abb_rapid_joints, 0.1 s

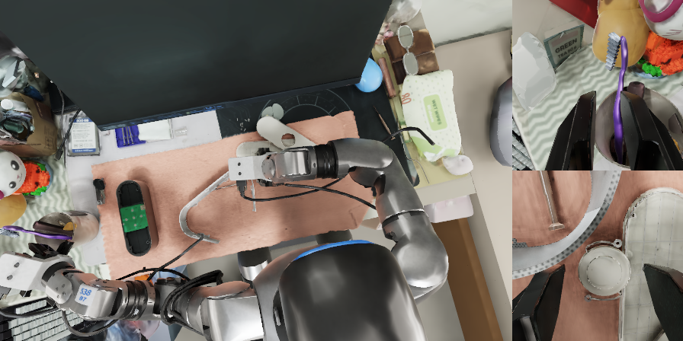R joints -74 -15 68 1 63 75 -7, 227 44 17, 13 25 -96, 98 -15 10, 54. L joints -10 45 70 -17 -10 78 -7, 153 515 167, 49 75 -45, 80 -59 -10, 17. Camera 162 64 743, 8 -2 -100, -22 -98 0
T_ROB_R: MoveAbsJ [-74.1,-15.4,67.8,0.6,62.5,74.7,-7.3], vmax, fine, tool0;
T_ROB_R: g_MoveTo 54.2;
T_ROB_L: MoveAbsJ [-9.5,44.5,70.1,-16.8,-10.2,78.2,-6.9], vmax, fine, tool0;
T_ROB_L: g_MoveTo 16.6;

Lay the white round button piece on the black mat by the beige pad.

T_ROB_R: MoveAbsJ [-73.7,-15.3,68.3,1.0,62.0,74.1,-7.5], vmax, fine, tool0;
T_ROB_R: g_MoveTo 53.8;
T_ROB_L: g_MoveTo 17.2;
